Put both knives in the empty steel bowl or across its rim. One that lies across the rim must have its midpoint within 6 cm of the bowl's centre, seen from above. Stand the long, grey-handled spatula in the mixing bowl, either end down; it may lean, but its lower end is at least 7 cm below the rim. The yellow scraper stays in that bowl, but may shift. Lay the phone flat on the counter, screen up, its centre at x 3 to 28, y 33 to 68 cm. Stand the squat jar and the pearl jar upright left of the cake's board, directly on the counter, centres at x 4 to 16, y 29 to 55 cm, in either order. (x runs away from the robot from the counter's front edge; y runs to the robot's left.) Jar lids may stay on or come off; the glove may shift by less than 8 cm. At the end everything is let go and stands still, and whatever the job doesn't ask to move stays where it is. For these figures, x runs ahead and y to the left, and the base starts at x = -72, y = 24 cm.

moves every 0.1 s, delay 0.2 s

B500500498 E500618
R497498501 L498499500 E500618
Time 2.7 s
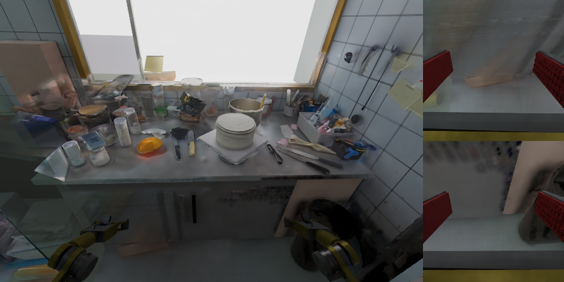C534 R608697380502567574600498499085e611641238 L395700376498568573600500502083e393642235 E500540

R497498501 L498499500 E500577
R498499501 E500521
R498499501
R498499501
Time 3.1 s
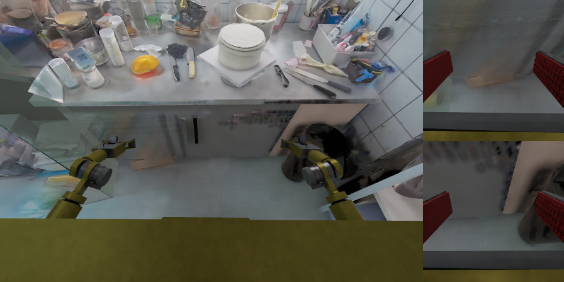C558 R608693379503567574600498497085e608637237 L395696378500568573600500500083e390637236 E500557

R503494498498502501500 L499493500499500500500
R507489495496503501500 L498487500498500500500
R516476490492506502500e526495517 L497473499495500500500
R524466485487510503500e535492529 L495460498492500500500
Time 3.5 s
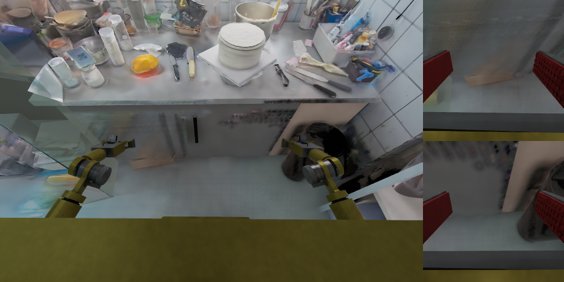C558 R610690376506571570600499493085e612636242 L394693376499571571600500501083e388637240 E500557

R533452483484512503500 L494444499490501500500
R536445480482514505500 L492436499489501500500
R538443478485517505500e517480557 L492430501490501500500
R537445476487519505500e514477552 L492429501490500500500
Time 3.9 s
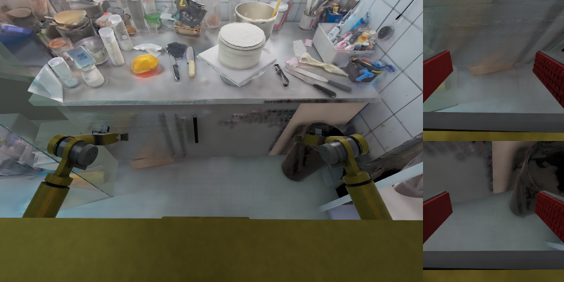C558 R622675367512586550597500477085e619632254 L391675374500581559600500500083e384633254 E500557

R539449470489521504500 L492429504492499500500
R538451468492523504500 L491429507494499500500
R538455464494525504500 L491430509497498500500
R538456462496526503500 L491430510499497500500e507460552
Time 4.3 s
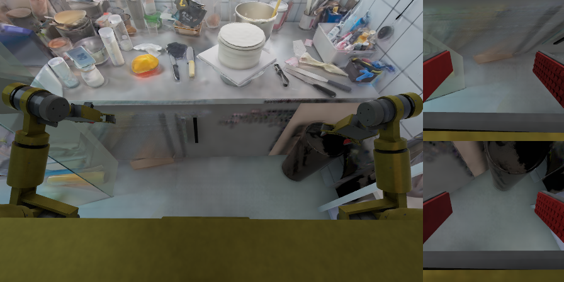C558 R638654353518594528585499447085e623624274 L388646373500588547600501500083e381622280 E500557

R537459460498526502500e499483524 L492432512501497500500e509459546
R538460459499527502500e500482523 L493431515503497499500
R532466464499524503500 L492432515504496500500
R527470470500520502500 L492433515505495500500
